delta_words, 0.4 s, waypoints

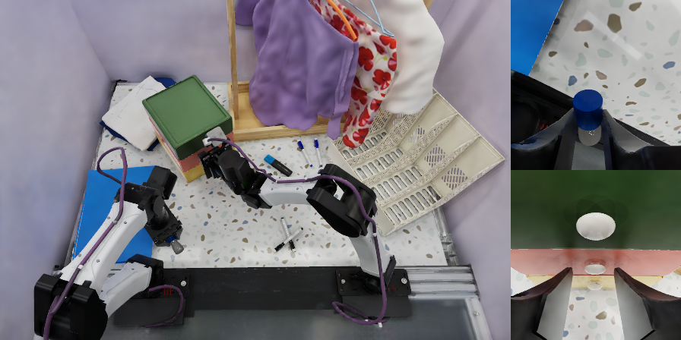R -133 851 516, -57 23 79, 81 -1 59, 48. L -228 892 267, -7 99 8, 79 1 62, 26. Camera 973, 1 88 48, 100 -1 0

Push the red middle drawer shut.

R right 13 up 8 near 18 tipaway 0 close 1 L right 0 tipaway 0 close 26
